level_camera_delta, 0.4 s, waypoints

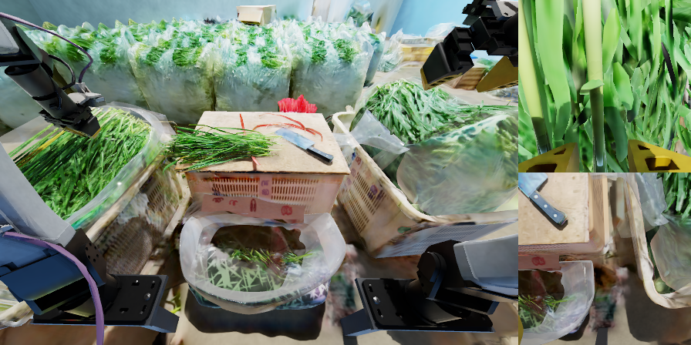R 356 106 343, 0 88 47, 100 2 -2, 93. L -503 288 463, -6 97 23, 98 10 -16, 22. Camera 801, 0 69 72, 100 -1 0

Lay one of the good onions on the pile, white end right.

L498508503500500500497
